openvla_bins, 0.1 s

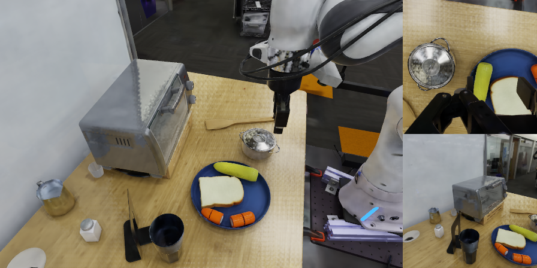R 203 -28 634, 11 74 67, -20 67 -71, 57. Camera 653, 0 -74 -68

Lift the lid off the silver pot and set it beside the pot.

129 125 139 128 133 136 121
